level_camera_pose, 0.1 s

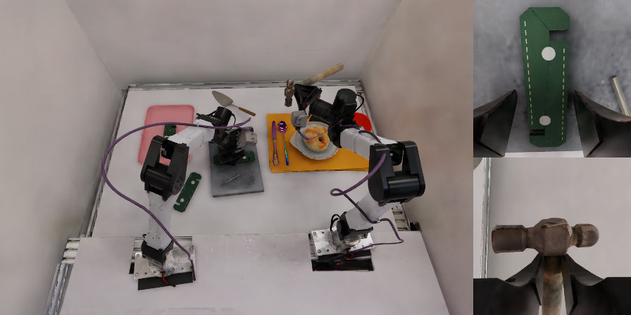R 195 683 651, -80 6 59, -1 -100 9, 20. L -28 909 514, 52 85 4, 11 -3 -99, 66. Camera 954, -2 87 49, 100 2 0
R549671413420506559499400509020 L493727379552585504511497401066

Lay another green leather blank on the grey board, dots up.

R549671413419506559499400509000 L493716378552586505512498401066
